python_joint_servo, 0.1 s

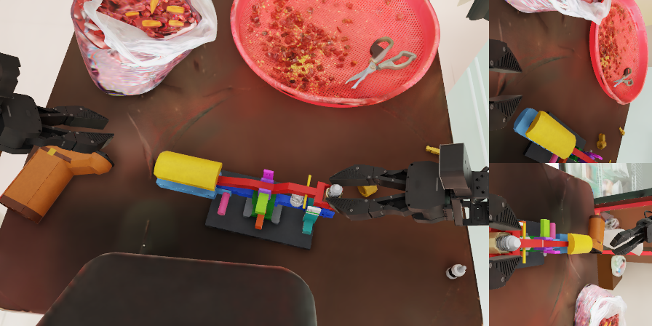R joints -80 -92 107 -119 -54 -7 44, 359 -179 169, 14 86 -50, 99 -16 1, 34. L joints -91 91 -99 -117 62 24 -35, 438 249 178, 37 -65 -67, -87 -50 0, 30. Camera 73 -45 819, 45 4 -89, 9 -100 0
right.servo_j([-1.400, -1.606, 1.872, -2.077, -0.949, -0.124, 0.768])
right.gripper.move(0.034)
left.servo_j([-1.590, 1.582, -1.733, -2.042, 1.075, 0.415, -0.617])
left.gripper.move(0.030)

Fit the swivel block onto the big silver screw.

right.servo_j([-1.410, -1.628, 1.860, -2.067, -0.951, -0.121, 0.816])
right.gripper.move(0.076)
left.gripper.move(0.031)
